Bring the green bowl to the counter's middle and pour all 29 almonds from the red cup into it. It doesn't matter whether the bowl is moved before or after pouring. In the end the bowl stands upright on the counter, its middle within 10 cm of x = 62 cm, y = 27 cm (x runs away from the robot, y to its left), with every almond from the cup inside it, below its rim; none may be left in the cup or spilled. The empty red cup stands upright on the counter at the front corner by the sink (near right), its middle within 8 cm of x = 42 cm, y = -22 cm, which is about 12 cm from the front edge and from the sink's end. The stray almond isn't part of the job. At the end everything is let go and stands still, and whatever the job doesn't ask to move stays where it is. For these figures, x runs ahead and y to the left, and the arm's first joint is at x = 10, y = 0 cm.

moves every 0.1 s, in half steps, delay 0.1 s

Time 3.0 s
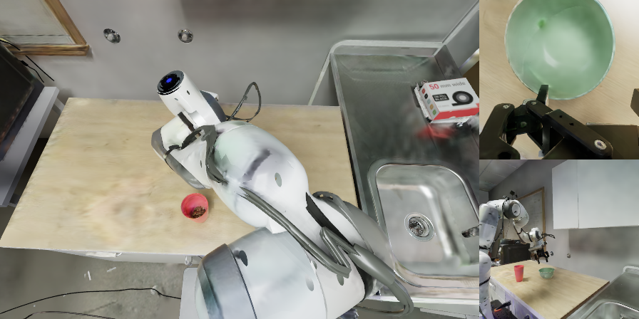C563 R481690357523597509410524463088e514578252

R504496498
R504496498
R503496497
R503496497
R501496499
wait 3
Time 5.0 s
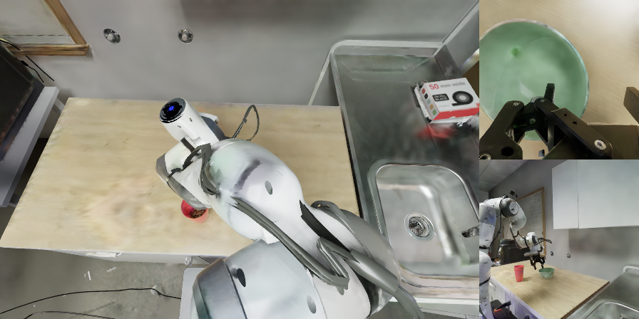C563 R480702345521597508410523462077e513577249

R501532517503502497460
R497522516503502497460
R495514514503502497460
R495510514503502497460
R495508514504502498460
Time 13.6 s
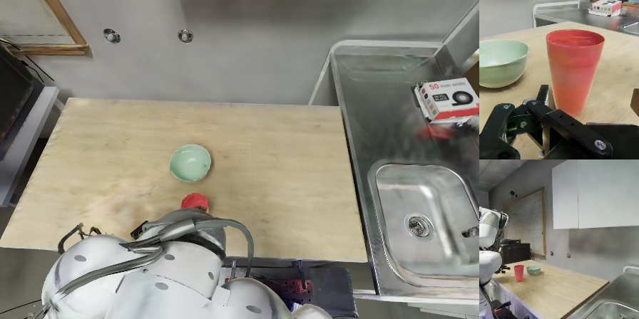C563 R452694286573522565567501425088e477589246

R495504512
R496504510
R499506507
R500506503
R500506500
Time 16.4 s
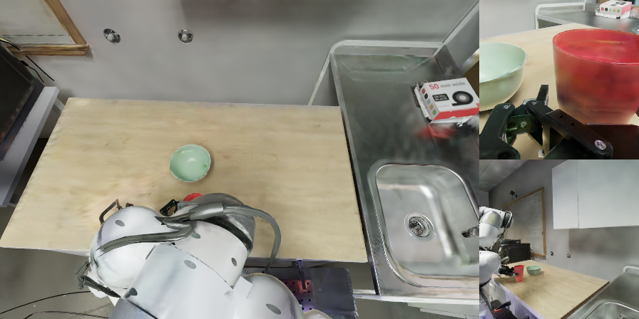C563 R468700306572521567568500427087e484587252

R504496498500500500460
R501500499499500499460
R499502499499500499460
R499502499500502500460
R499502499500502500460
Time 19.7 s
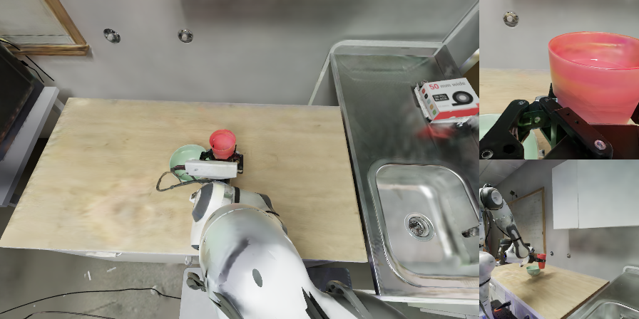C563 R487679353509526596600499491070e513570226

R492510503
R493510502
R496510502
R497508500
R499506501
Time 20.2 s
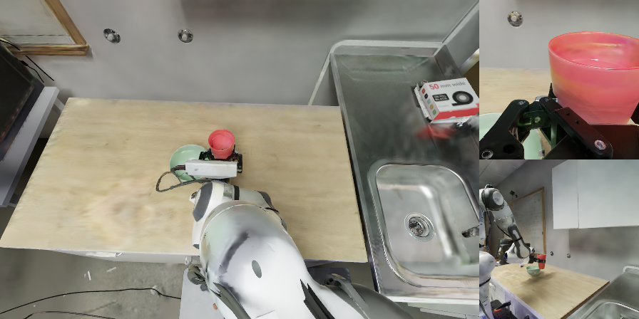C563 R486680353507526596600500493070e513570228

hold
hold
hold
hold
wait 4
R500500497498498487490
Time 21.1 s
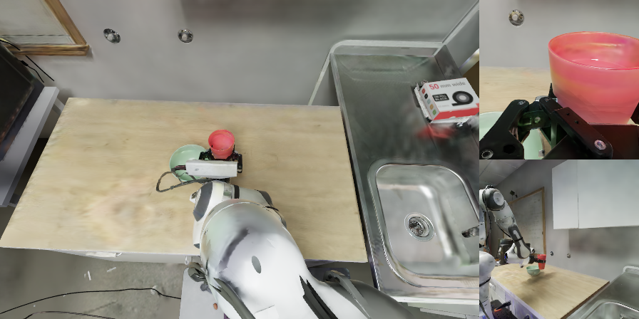C563 R485680353506526596600501493070e513570229

R499500499497496476490
R499502499496490459490
R499502499496488448490
R496506499497486438490
R496510499496484429490
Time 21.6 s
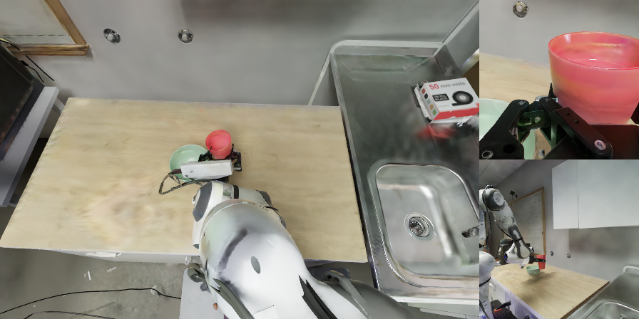C563 R485681353506526596598482499070e513570229

R493514499494482425490
R492516500496482421490
R492516500496482421490
R490516502498482421490
R490512502498484421490
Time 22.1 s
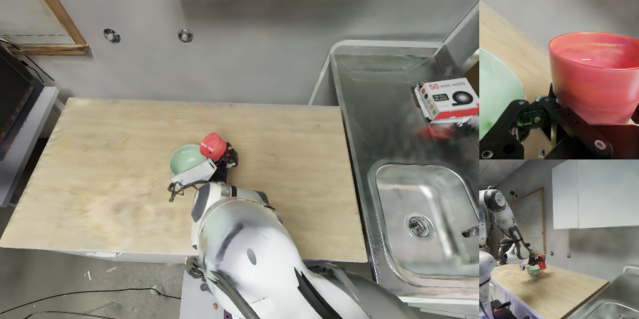C563 R483683353505528596580441513070e512570230

R490510502498484421490
R489504506498484421490
R488498508499484424490
R488494511500486428490
R488494511499486432490
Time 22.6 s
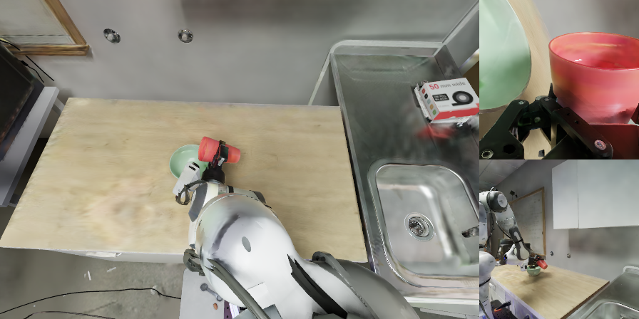C563 R481685353505528596542412523070e511571233

R489496509499488438490
R489498509498490442490
R489500506500492449490
R489500506499492453490
R489500503500494457490
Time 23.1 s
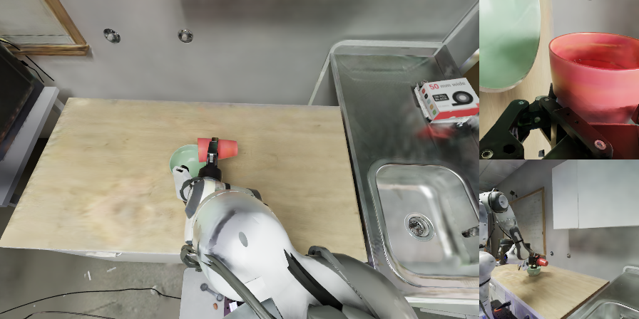C563 R478684355505527596508404527070e511572234

R490500505499494459490
R490500505501496460490
R490498505501496460490
R489498503499496462490
R489496503501496460490
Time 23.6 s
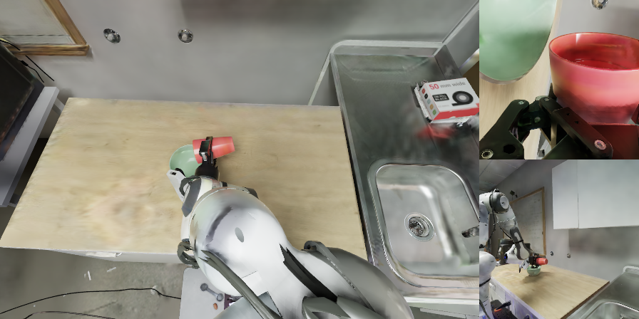C563 R475684356505527596485405528070e510572236

R488494505501494460490
R486494504501494460490
R486492504499494459490
R485492502499494456490
R482492502499494456490
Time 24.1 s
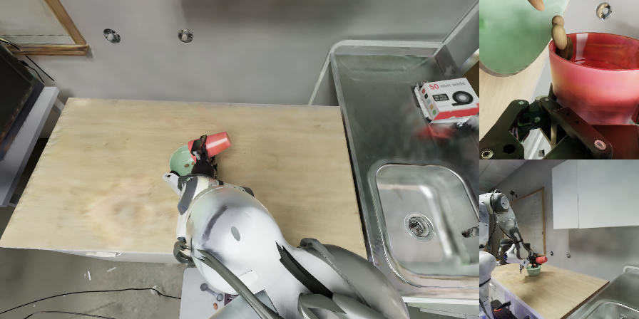C563 R473683357504527596464411527070e510572236

R480492501499494453490
R482494502499494456490
R483496501499494459490
R490500499500498470490
R496502499499500480490
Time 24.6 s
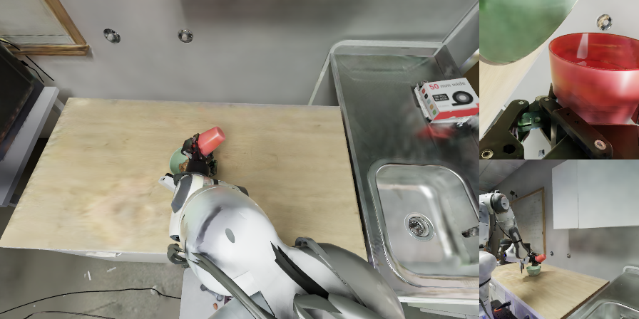C563 R469681358505526596443422524070e509572236

R500504497499502486490
R503502497499504489490
R503504497500504492490
R503502497500504492490
R501502499501502493490
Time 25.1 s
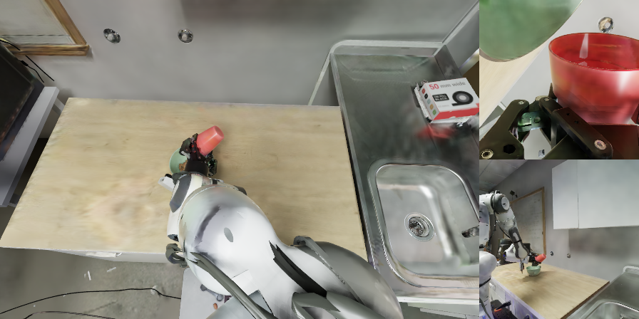C563 R468681358505527596439425524070e509572236

hold
R504500501
R506500500
R506500500
hold
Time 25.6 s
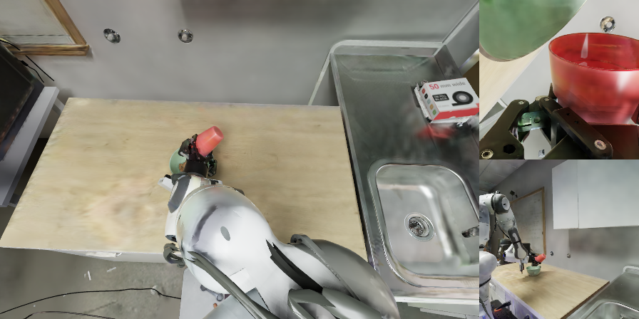C563 R468681358507526596437427525070e508573237

hold
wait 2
R514484491501502501490
R529470483502502504490
R555456469509506511490
R575446452517510517490
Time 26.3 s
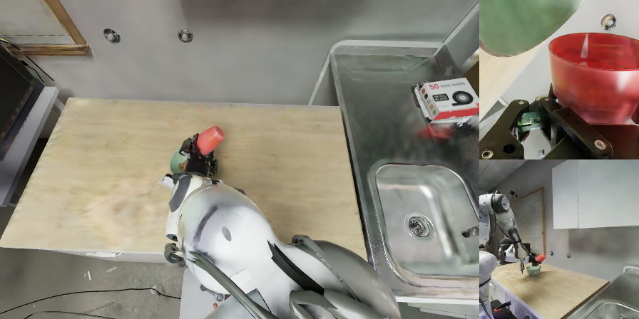C563 R470680358508526596437426525070e509572236

R594446437528518528490
R606448426539522537490
R610456422548526545490
R607464419551530551490
R605472419554530554490
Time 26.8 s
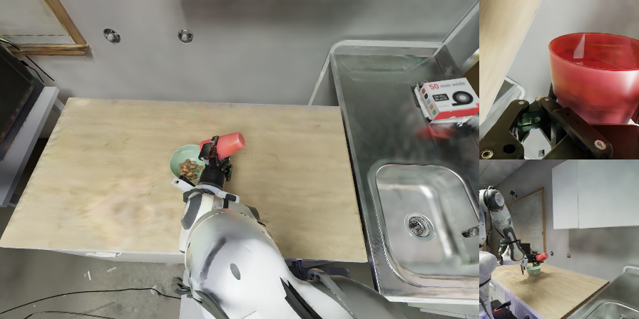C563 R488673350520509598456412517070e511570228

R602476422554532554490
R601484426554530554490
R598494432554530554490
R597502437555530555490
R596506438555530555490
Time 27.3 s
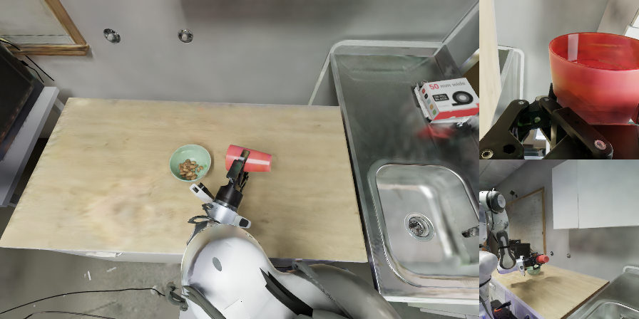C563 R509669337543486589487401490070e508571231

R593510441555530555490
R593512444557530553490
R592514448558532555490
R592516451558532555490
R595520454558534555490
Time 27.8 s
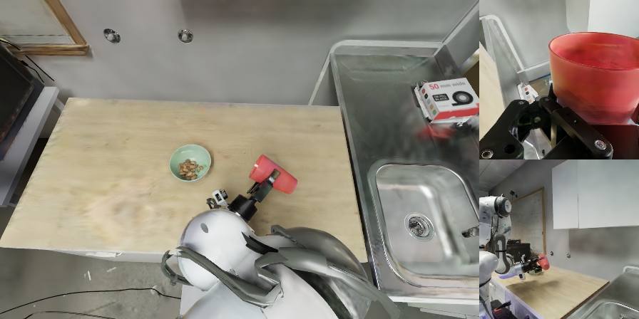C563 R529670324568476570512410457070e505574241

R601520453558534555490
R605522452560536556490
R605524452560536556490
R605530452560536559490
R605532452560536559490
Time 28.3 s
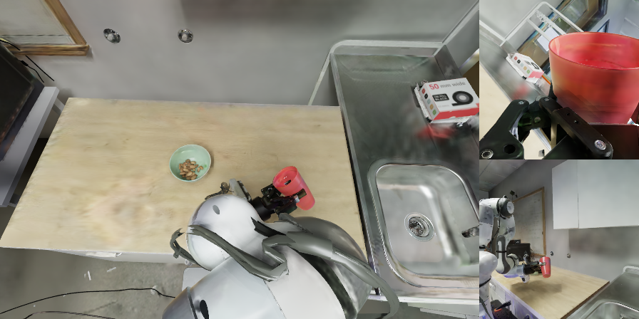C563 R547674313588481544523436426070e507575244

R605532452561536560490
R602530452563536559490
R598532451561534557490
R594534449560534556490
R588542450552528549490
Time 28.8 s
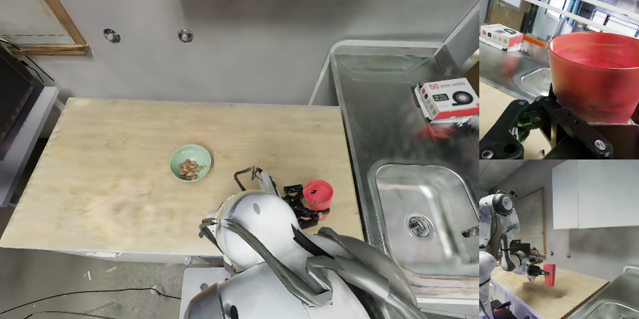C563 R566681303598501519518472406070e513573241

R582546450546524541490
R567552455536516529490
R556554464527508521490
R540556477519502515490
R529558486513498509490
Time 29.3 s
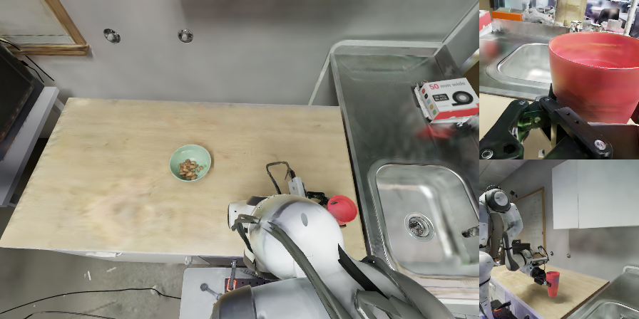C563 R580690295598518505506495400070e518572237

R517556496510496507490
R511556502509496505490
R507544507509496505490
R506530511507498504490
R506518514509498505490
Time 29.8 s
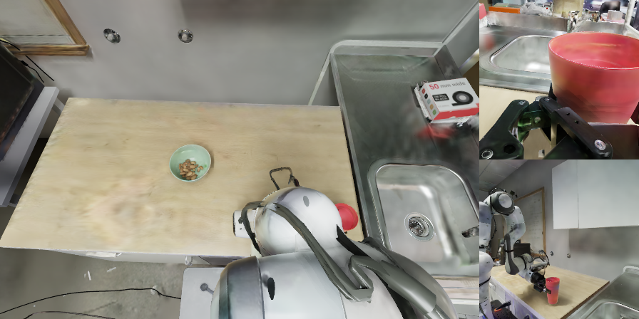C563 R582698292598519506507496400070e519574242

R507510517509498505490
R507508517509498505490
R506508514509498505490
R506508511507498504490
R503506505
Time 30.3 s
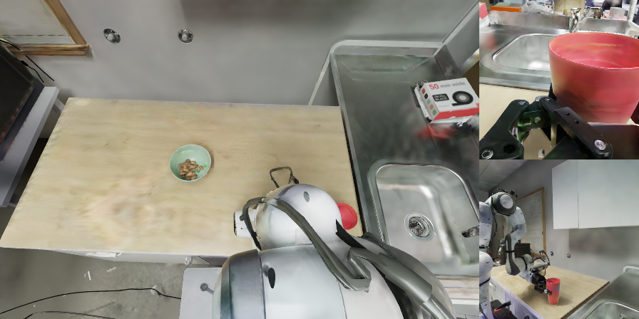C563 R583699293598520507507499400070e520574244

R500504503
hold
hold
hold
hold
R497500500499500499518
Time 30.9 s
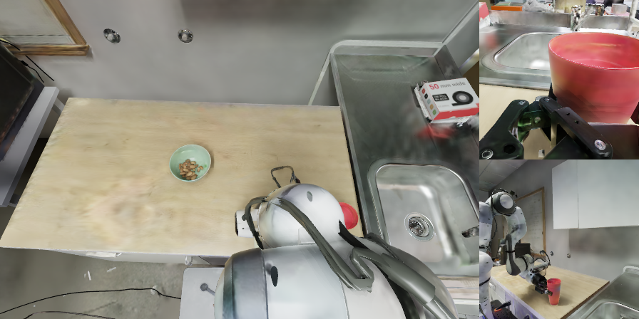C563 R584700293597521507507501400070e520574244

R497500500499500499518
R497500500499500499518
R499500501499500499512
R500498500
hold
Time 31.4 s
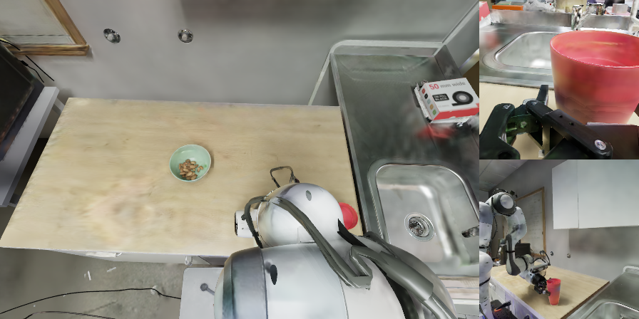C563 R583700294597521508508500400088e520574244

R501496499
R501496499
R501496499
R501496499
R501496499
hold
R483494498
R466490496
R432480492
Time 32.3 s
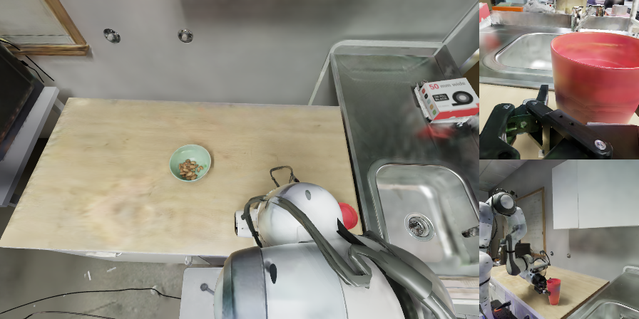C563 R583700294598520508508500400088e519574244

R405468493
R389450492
R386436492
R409434491
R430436491
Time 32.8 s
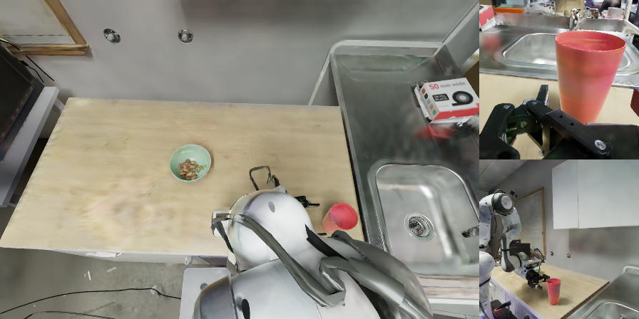C563 R565695293598520507507500400088e514573240

R463452491
R484468491
R498480490
R502488489
R501492487
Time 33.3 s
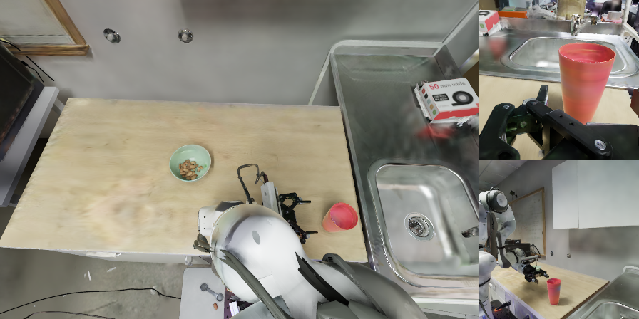C563 R559689293598520508508500400088e513571233

R501492490
R501492493
R500494494
hold
hold
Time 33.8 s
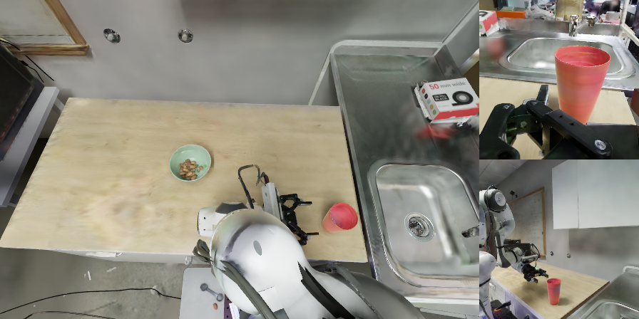C563 R559688292598520507507500400088e513570231

R500504500
R500506503
R500506503
R500506503
R499506504
R499506504
R499506504
R499506504
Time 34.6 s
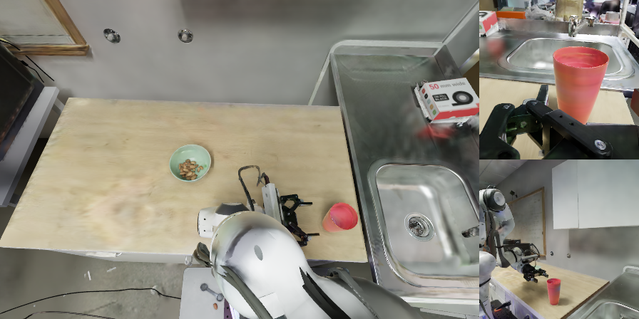C563 R559687291598520507507500400088e513570230

R499504504
R500504503
R500502503
hold
hold
hold
R499500504
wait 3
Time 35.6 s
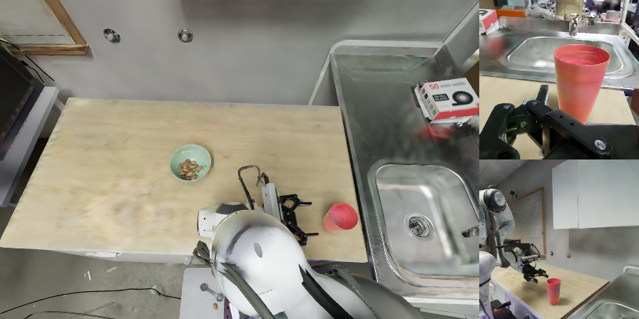C563 R559688292598521507508500400088e513570230

hold
hold
hold
hold
hold
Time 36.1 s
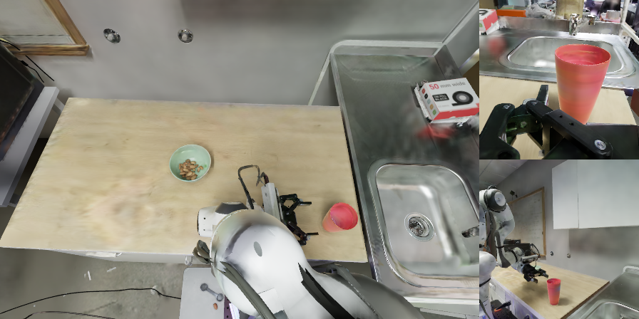C563 R559688292598521507508500400088e513570231

done
